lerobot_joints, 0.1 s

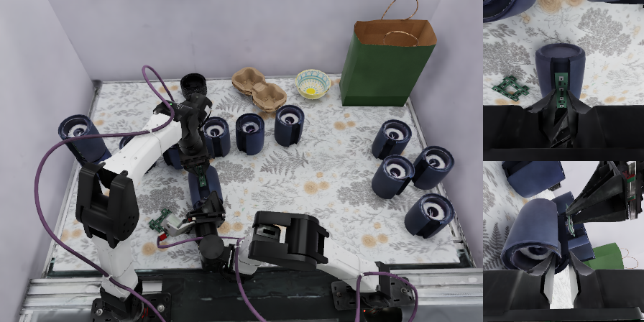R joints 77 136 62 80 65 -71, 269 93 82, 98 19 5, 4 -40 91, 18. L joints -27 111 96 -65 -3 -36, 335 119 117, 19 -4 -98, 16 -98 7, 16. Camera -178 11 952, 54 -1 -84, -6 -100 -3
{"right_j1.pos": 76.9, "right_j2.pos": 135.9, "right_j3.pos": 61.6, "right_j4.pos": 80.1, "right_j5.pos": 65.4, "right_j6.pos": -70.9, "right_grip.pos": 19, "left_j1.pos": -27.4, "left_j2.pos": 110.7, "left_j3.pos": 96.2, "left_j4.pos": -64.8, "left_j5.pos": -2.9, "left_j6.pos": -36.4, "left_grip.pos": 17}

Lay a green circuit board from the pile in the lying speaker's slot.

{"right_j1.pos": 76.9, "right_j2.pos": 135.8, "right_j3.pos": 61.7, "right_j4.pos": 80.3, "right_j5.pos": 65.5, "right_j6.pos": -71.0, "right_grip.pos": 0, "left_j1.pos": -27.4, "left_j2.pos": 111.9, "left_j3.pos": 96.2, "left_j4.pos": -64.8, "left_j5.pos": -2.6, "left_j6.pos": -36.2, "left_grip.pos": 0}
